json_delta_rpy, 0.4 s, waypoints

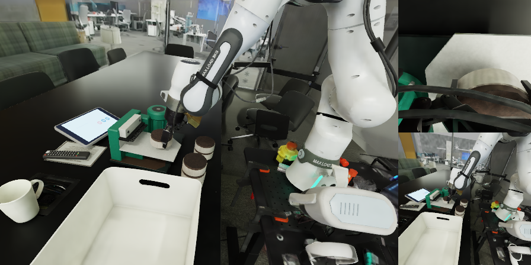R 548 -111 113, 18 -3 -98, 11 99 -1, 77. Camera 429 561 583, -1 -86 -52, -99 -6 13

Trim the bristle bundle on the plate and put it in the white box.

{"arm": {"position": {"x": 1.9, "y": 103.8, "z": 57.5}, "rotation": {"roll": 0.4, "pitch": 0.5, "yaw": 0.2}, "grip": 0.44}}
